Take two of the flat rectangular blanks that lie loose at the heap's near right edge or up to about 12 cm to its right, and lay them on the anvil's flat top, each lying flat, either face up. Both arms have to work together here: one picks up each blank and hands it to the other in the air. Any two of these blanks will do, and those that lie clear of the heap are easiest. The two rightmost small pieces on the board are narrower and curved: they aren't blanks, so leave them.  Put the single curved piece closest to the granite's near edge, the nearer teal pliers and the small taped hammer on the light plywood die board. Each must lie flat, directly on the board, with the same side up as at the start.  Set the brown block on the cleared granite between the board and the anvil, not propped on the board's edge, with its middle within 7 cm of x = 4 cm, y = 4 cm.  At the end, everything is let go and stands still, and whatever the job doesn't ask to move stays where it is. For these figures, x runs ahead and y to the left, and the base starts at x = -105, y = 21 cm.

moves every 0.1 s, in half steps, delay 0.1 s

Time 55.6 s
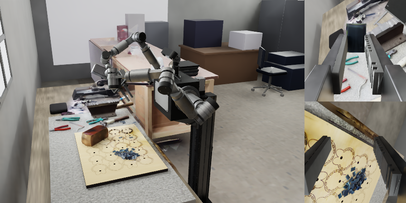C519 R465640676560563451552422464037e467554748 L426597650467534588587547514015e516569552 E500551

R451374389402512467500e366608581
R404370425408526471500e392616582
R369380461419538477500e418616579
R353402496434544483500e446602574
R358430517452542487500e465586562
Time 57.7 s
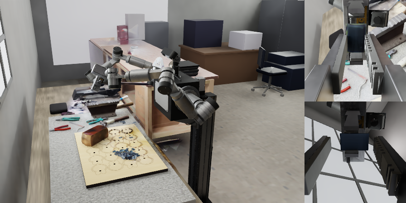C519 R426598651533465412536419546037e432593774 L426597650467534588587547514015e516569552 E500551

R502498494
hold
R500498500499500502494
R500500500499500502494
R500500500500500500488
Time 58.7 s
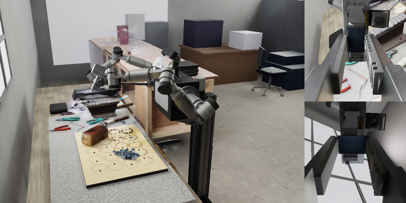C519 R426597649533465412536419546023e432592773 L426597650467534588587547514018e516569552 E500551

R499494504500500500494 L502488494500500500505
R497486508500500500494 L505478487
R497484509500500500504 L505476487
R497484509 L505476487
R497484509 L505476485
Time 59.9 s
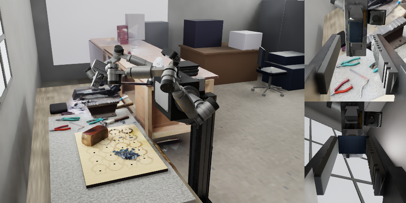C519 R426592652533465412536419546024e433590775 L427591647467534588587547514027e518567552 E500551

R539590493534488506500e511470487
R548630502550482509500e515458476
R547664523566482511500e524448470
R532684554577486515500e531438467
R505690591587490519500e539434463
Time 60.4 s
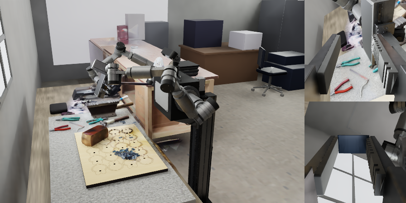C519 R436626655546509412539408510024e438580769 L427591647467534588587547514027e518567552 E500551

R473680633592498521500e546432461
R440652672593508525500e555432460
R417610700592516529500e560434462
R402562713587522531500e562440463
R398516712578526532500e562448465
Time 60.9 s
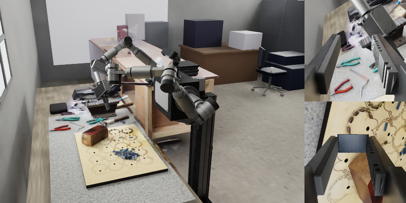C519 R422667698531582452552443436024e451563759 L427591646467534588587547514027e518567552 E500551

R408480696568528531500e558456470
R425458666554526528500e551466476
R447454623539520522500e540476483
R470468570521512514500e523486489
R489488524507504505500e508494496
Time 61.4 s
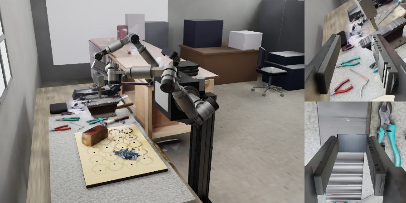C519 R402661742502600497540497409024e464553753 L427591646467534588587547514027e518567552 E500551

hold
hold
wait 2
L505530508492502499500e497498509
L525610524468510499500e495488532
L553704525439518499500e495478562
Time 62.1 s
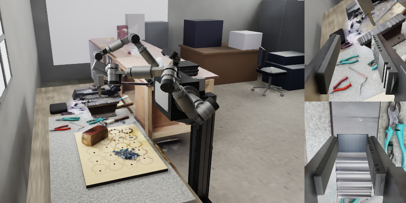C519 R402660744501600499540498408024e465553752 L429597647469539587588547510027e518566554 E500551

L582770498417526500500e497470586
L606790447406534500500e500472600
L621772389403540497500e502478605
L624726345409542493500e505484604
L614664333423540489500e507492594
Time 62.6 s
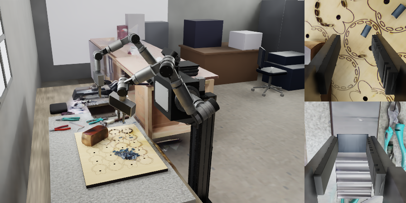C519 R402660744501600499540498408024e465553752 L455668633490593536581528449027e518560576 E500551

L590602356442532490500e508496573
L554550409466518494500e506498543
L519516466488506498500e503500516
L504502495
hold
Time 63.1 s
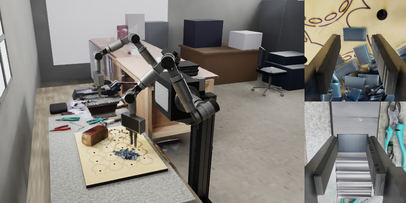C519 R402660744501600499540498408024e465553752 L472688608500600501570501429027e519559591 E500551

hold
hold
R502508501 L497506501500500500508
R502514501 L497510501500498500508
R500514500 L502510501
R501512498 L502508501500498500500
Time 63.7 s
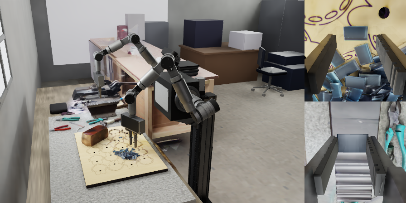C519 R402661744501600499540498408024e464553752 L471689608500600501570501429034e519560591 E500551

R501512498 L500508500
R500512500 L500508500500496500500
R502510501 L500508500
R502508501 L500506500
R500508500 L500504500
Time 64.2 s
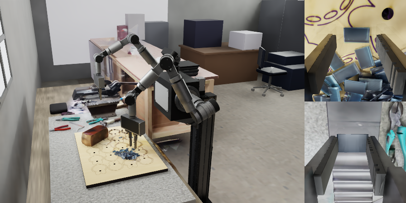C519 R402665744501600499539498408024e463553752 L471691608499600501571501430034e517561592 E500551

R500508500 L500504500
R500506500 L500506500500498500500
R500506500 L500506500
R500508500 L502506501
R500508500 L500506500500498500500
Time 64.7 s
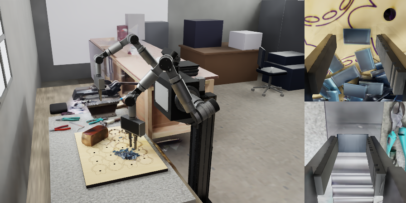C519 R402667744501600499540498408024e463554752 L471692608499600501572501431034e517561592 E500551

R500506500 L500504500
R501506498 L500504500
R501508498 L500504500500498500500
R500508500 L502506501
L500504500
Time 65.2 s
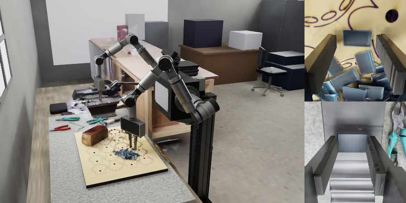C519 R402669744501600499539498408024e462554751 L471694608499600501573501432034e516562592 E500551

hold
hold
hold
R500506500 L500502500
R500512500 L500504500
R500508500 L500506500
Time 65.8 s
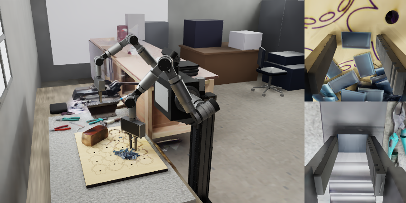C519 R402670744501600499539499408024e462555751 L471694608499600501573501432034e515562592 E500551

L499506502
hold
hold
R500498500500500500514 L500502500500498500494
R500498500500500500510 L500502500500498500494
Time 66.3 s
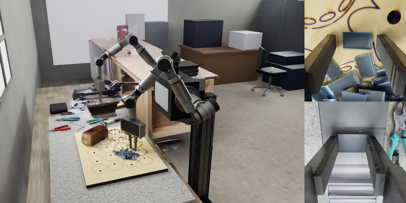C519 R402671744501600499540499408026e461555751 L471695608499600500573501432034e515563592 E500551

L503502499500498500488
L503500499500498500488
L500498500500500500488
L503498499500498500488
R500488500 L501486498500498500488
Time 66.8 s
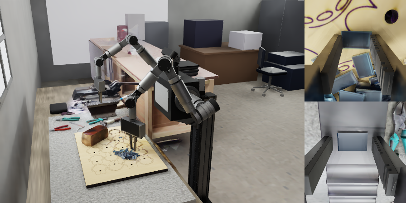C519 R402671744501600499540499408034e461555751 L471695607499600500574501432024e516562592 E500551

R500476500 L500476500500500500494
R500472500 L500472500500500500494
R500472500 L500472500500500500494
R500472500 L500472500500500500504
R500484500 L500484500
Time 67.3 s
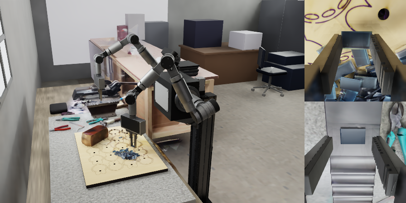C519 R403665744502600499540498408034e463553752 L472689607500600500574500433024e519560592 E500551

R500490500 L500496500
R500488500
R500488500
R500488500
R500490500
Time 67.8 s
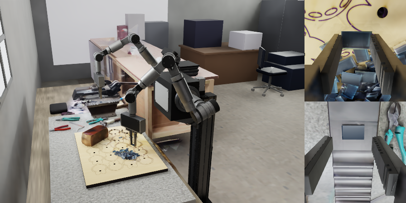C519 R403662744502600499540499408034e465553752 L471688607499600500574501433024e520559592 E500551

R500490500
R500490500
R500492500
R500492500
R500492500
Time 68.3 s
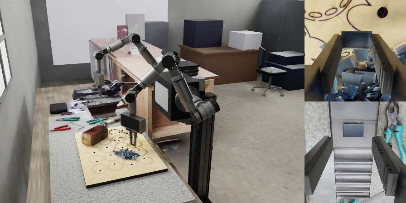C519 R403659744502600499540499408034e465552752 L471688607499600500574501433024e520559592 E500551

R500492500
R500492500
R500492500
R500492500
R500492500
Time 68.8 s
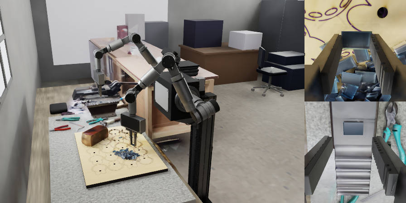C519 R402657744501600499540499408034e466552753 L471688607499600500574501433024e520559592 E500551

R500494500
R500496500
hold
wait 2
L495496507502498501500e499500497
L485486524510492502500e498500493
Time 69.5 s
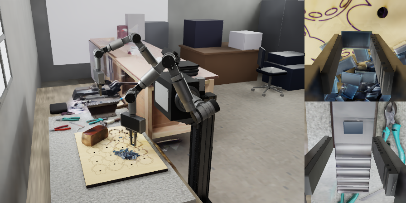C519 R402656744501600499540499408034e466552753 L471687607499600500574501433024e520559592 E500551

L470472549521486501500e498498487
L456456569531478503500e497500480
L443436586539474504500e499498474
L431414596545472504500e498500471
L422392599552472504500e497500467
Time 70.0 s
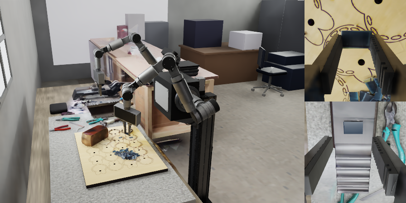C519 R403656744501600499540499408034e466552753 L460675625494596527585519450024e519559587 E500551

L415368595557474506500e498500465
L414348586559476507500e498500463
L417332572559478507500e498502465
L423326553559482507500e499502468
L433328533557484508500e499504468
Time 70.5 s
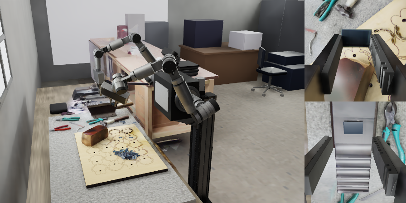C519 R403656744501600499540499408034e466552753 L437635648478568570590541488024e519559578 E500551

L445342516548488509500e500502470
L458364504540492508500e499504478
L471398498530494506500e499502485
L484440496518498504500e500502489
L494478498506500502500e499500496
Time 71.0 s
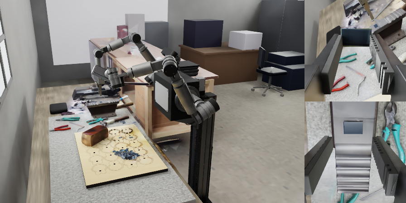C519 R403656744501600499540499408034e466552753 L425599652468536588587547513024e519560572 E500551

hold
hold
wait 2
R507506488497496497500e497502501
R523526449484490490500e482510508
R545546399467482480500e464520517
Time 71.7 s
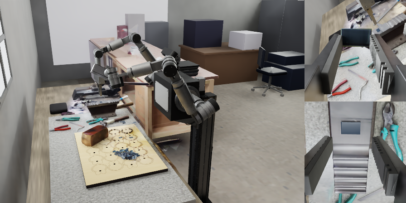C519 R403656743502600499541498409034e466552753 L425597651468534588587547513024e518560571 E500551

R569550357453474472500e448532521
R587536323439470467500e437542528
R599504304426470465500e430554534
R600464300415474465500e429562538
R586418308410482467500e434570540
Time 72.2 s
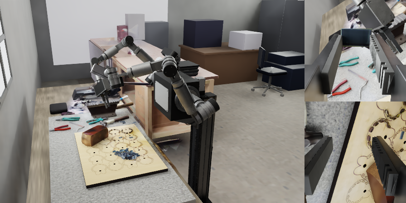C519 R426664696537578449553438443034e451563760 L425597651468534588587547513024e518560571 E500551

R561376331406492472500e440574542
R529344366406502477500e450574544
R494330404411510481500e457574542
R464330440419516483500e465570538
R446346474431520486500e474562535
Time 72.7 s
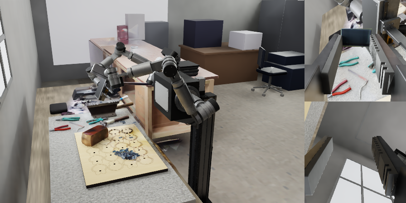C519 R435626658547504412538409517034e437582771 L425597651468534588587547513024e518560571 E500551

R441374498445522488500e482550532
R448410509460518492500e489536524
R467450509478512496500e495520513
R489482502492504497500e498506506
R496496499
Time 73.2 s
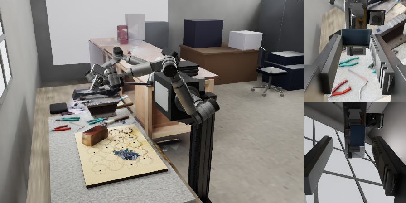C519 R423600658533465412537419546034e433593777 L425597651468534588587547513024e518560571 E500551

R500500500
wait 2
R505496491500500500494
R509490480500500500494
R511488476
R510490478
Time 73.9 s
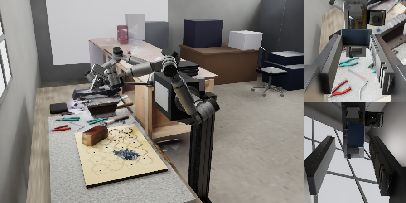C519 R423599656533465412536419546029e432593776 L425597651468534588587547513024e518560571 E500551

R508492484
R507494488
R504494489
R504494489
R504494489
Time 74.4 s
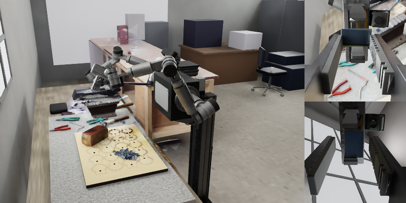C519 R426597651533465412536419546029e432592774 L425597651468534588587547513024e518560571 E500551

R502498494
hold
R500500500500500500494
R500500500500500500494
R500500500500500500488
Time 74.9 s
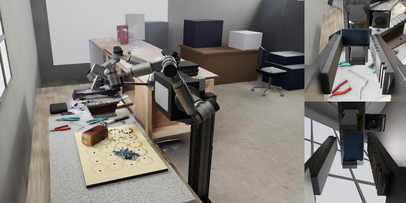C519 R426597650533465412536419546025e432592773 L425597651468534588587547513024e518560571 E500551

R500500500500500500488
R500500500500500500489
R500500500500500500491
R500500500500500500492 L500500500500500500514
R500500500500500500495 L500500500500500500511
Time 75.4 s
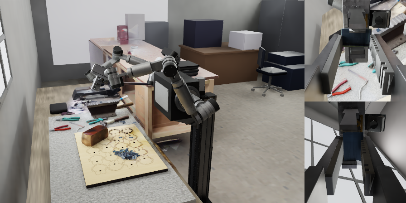C519 R426597650533465412536419546014e432592773 L425597651468534588587547513027e519560571 E500551

R499492504500500500495 L502490494500500500496
R497486508500500500504 L505478487500500500491
R497484508 L505476485
R497484509 L505476487
R497486509 L505476487
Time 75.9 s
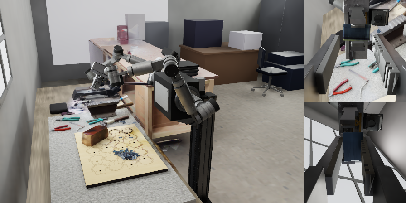C519 R426594651533465412536419546014e433590774 L426594649468534588587547514028e520559571 E500551

R498490506 L503484491
R501496503 L501494496
hold
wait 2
R507512498506498502500e503494499
R525544494518492504500e506482494
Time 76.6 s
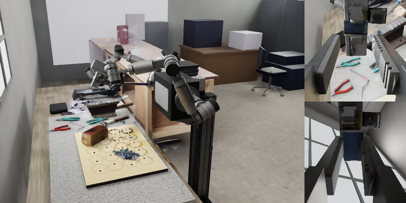C519 R425592652533464412536419546014e434589775 L426591647468534588587547514028e521559570 E500551

R546590491536486507500e512468483
R558632500552482508500e519454477
R558664523565482513500e527444472
R544686556579484516500e537434469
R516692597589492519500e547428464
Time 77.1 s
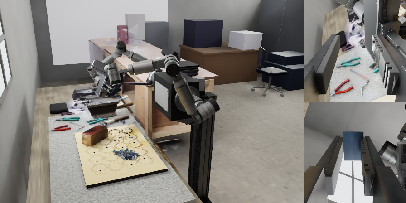C519 R438626655547510412538408510014e439578769 L426591647468534588587547514028e521559570 E500551

R484682639592500523500e556426463
R451652676593508525500e561430460
R424610704592516529500e569432463
R410562720587522531500e572438465
R408518718578528532500e573446469
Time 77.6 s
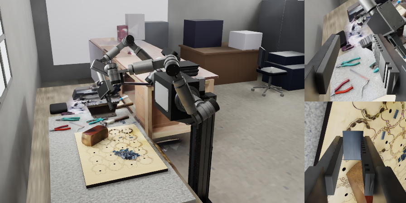C519 R428666700531583453552444435014e455560760 L426591647468534588587547514028e521559570 E500551

R417482700565528532500e569456474
R432460669551524529500e559466477
R453458625537520522500e545476482
R474472571521512512500e525488490
R493488525507504505500e510496497
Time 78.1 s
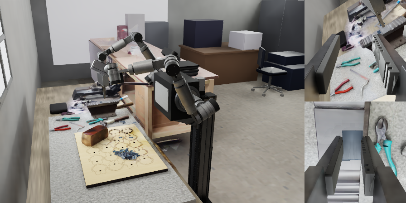C519 R410662743504600496542494409014e469550753 L426591647468534588587547514028e521559570 E500551

R499498504
hold
hold
hold
R500512500500500500490
R500524500
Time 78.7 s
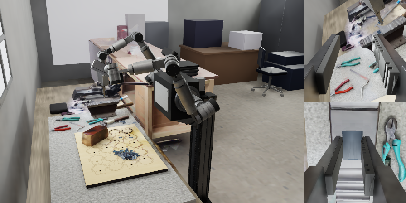C519 R409661747501600499540499408014e471550753 L426591647468534588587547514028e521559570 E500551

R500526500
R500526500
R500528500
R500528500
R499520502
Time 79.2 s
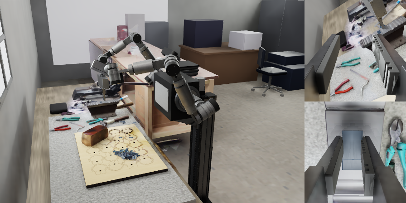C519 R409668747501600499540499408014e468551752 L426591647468534588587547514028e521559570 E500551

R500514500
R500508500
hold
R500500500500500500514
R500500500500500500510
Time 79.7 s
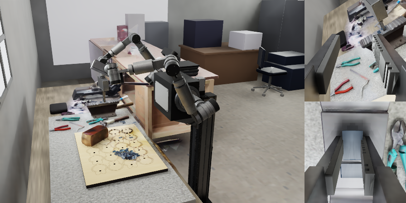C519 R409671747501600499540499408017e466552752 L426591647468534588587547514028e521559570 E500551

R500488500500500500515
R500476500500500500509
R500472500
R500472500
R500472500
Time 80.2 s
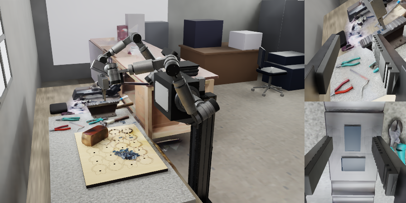C519 R409667747501600499540498408034e468551752 L426591647468534588587547514028e521559570 E500551

R500472500500500500510
R500472500500500500510
R500472500
R498472499
R498472499
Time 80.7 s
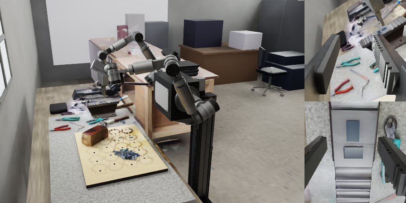C519 R409659747502600499540499408044e471550753 L426591647468534588587547514028e521559570 E500551

R500484500
R500496500
hold
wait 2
L500502477497496501500e510494491
L504510412492490504500e535482468
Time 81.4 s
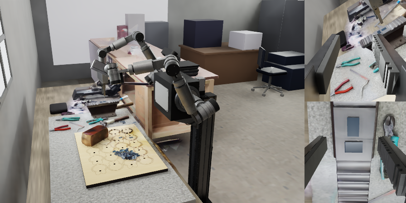C519 R409656747501600499540499408044e472549753 L426591647468534588587547514028e522558569 E500551

L518518343488482504500e565472443
L544522306490478503500e592470422
L577526307497480501500e607478413
L602532339504486499500e611492414
L608532388511494498500e600504421
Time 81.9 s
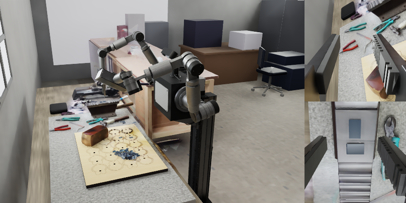C519 R409656747501600499540499408044e472549754 L438599603454540579583549524028e541553553 E500551

L593522435513500498500e579512439
L559512472508502501500e549510464
L522502493e520504486
hold
hold
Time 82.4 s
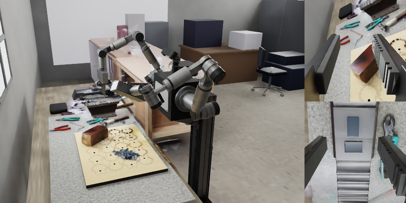C519 R409656746501600499540499408044e472549753 L455604590453535581584547529028e557554541 E500551

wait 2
R500502494e501500498
R503514475495494502500e501500496
R504526453488490504500e502500494
R508536431482488504500e499500491
R514544416478484507500e498502489
R516548408478484509500e501500485
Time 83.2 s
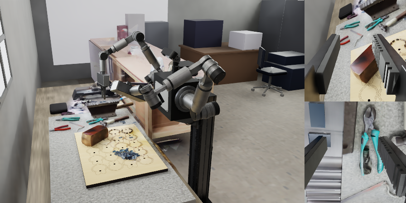C519 R410661737499600491546492412044e472549752 L455603590453535581584547529028e557554541 E500551

R519548405477486511500e499502485
R524548409478488513500e499502485
R527546418480492514500e500502483
R528544434484494515500e500502481
R528542453490496516500e500502481
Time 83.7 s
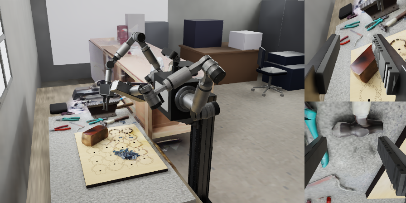C519 R416675710489594468559480422044e472550748 L455603590453535581584547529028e557554541 E500551

R527540472495500515500e500504483
R525538490500502517500e500502483
R523534506505504517500e502502484
R523530519508502513500e499502485
R518524528510502512500e500502487
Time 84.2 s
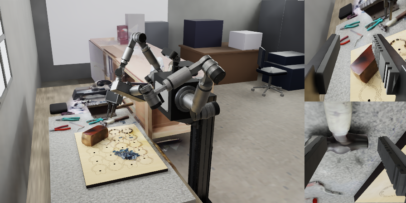C519 R423686706475591466562489422044e472551743 L455603590453535581584547529028e557554541 E500551

R515518529511502510500e500502489
R513512524508502507500e500502494
R507508515505502504500e498500499
R502502505e498500499
hold
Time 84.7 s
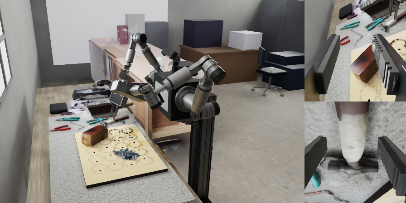C519 R427690712468591473562499421044e472551741 L455603590453535581584547529028e557554541 E500551

hold
hold
hold
R494510498
R489518494
R489520494
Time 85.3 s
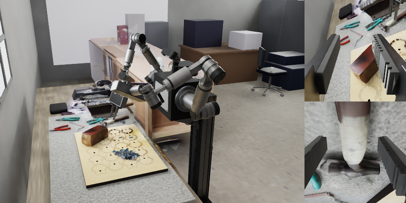C519 R427691712468591474561499421044e470552741 L455603590453535581584547529028e557554541 E500551

R491518495
R493516495
R494514494
R495512496
R497512497
